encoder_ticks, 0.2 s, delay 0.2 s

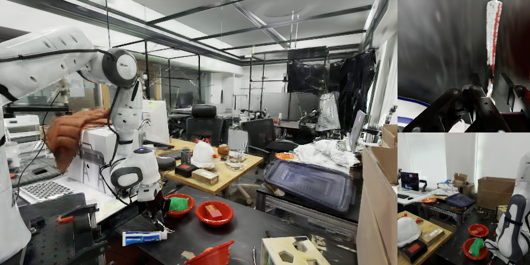R joints 20 59 5 -124 36 196 69, 461 152 22, 16 2 -99, 98 11 16, 28. Camera 168 -564 577, 56 80 -20, 82 -57 0
2279,2723,2110,634,2458,4273,2836,28

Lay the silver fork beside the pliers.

2263,2730,2121,634,2439,4288,2834,29
